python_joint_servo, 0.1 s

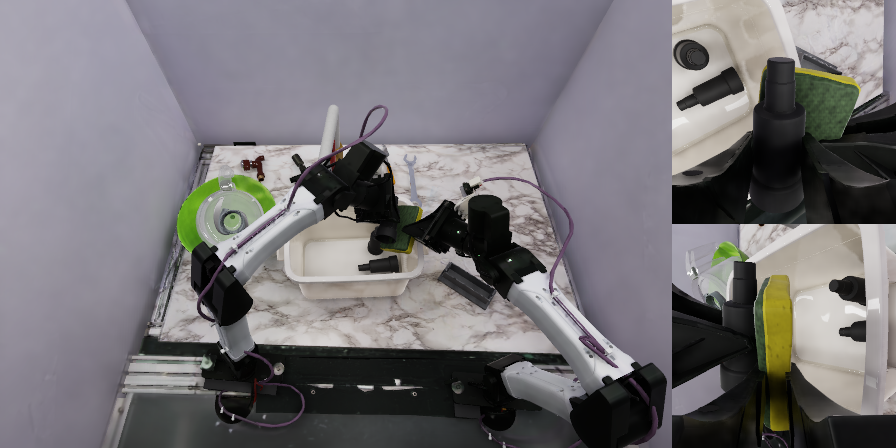R joints 26 64 54 -15 -15 53, 284 -77 256, 65 64 -42, 7 -60 -80, 13. L joints -42 100 103 -50 8 -42, 309 -24 264, 42 -54 -73, -17 -84 51, 37. Camera -162 30 974, 53 8 -85, 10 -99 -3
right.servo_j([0.460, 1.124, 0.934, -0.262, -0.270, 0.931])
right.gripper.move(0.013)
left.servo_j([-0.731, 1.741, 1.791, -0.877, 0.137, -0.729])
left.gripper.move(0.037)

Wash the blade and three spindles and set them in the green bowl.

right.servo_j([0.362, 1.258, 1.054, -0.197, -0.449, 0.934])
right.gripper.move(0.000)
left.servo_j([-0.713, 1.737, 1.793, -0.814, 0.100, -0.733])
left.gripper.move(0.000)
